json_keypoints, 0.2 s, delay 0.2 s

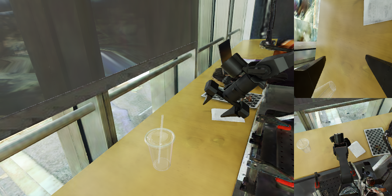R 526 -62 111, 63 -4 -78, -75 -27 -60, 85. Camera 353 596 473, 56 -72 -41, -81 -58 -9
{"arm": {"points": [450.1, -56.5, 204.4, 565.5, -47.6, 142.9, 485.9, -76.0, 79.8]}}

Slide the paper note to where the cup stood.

{"arm": {"points": [452.6, -156.2, 176.0, 538.5, -136.0, 79.0, 475.7, -219.8, 63.6]}}
